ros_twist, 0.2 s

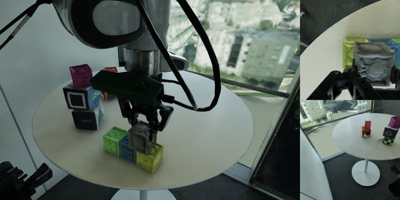R 436 -208 97, -3 -2 -100, -10 100 -1, 50. Camera 160 -412 389, 72 49 -49, 58 -82 3

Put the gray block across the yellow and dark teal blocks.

twist: {linear: {x: -0.001, y: -0.001, z: 0.002}, angular: {x: -0.02, y: -0.01, z: -0.02}}
gripper: {position: 0.009}
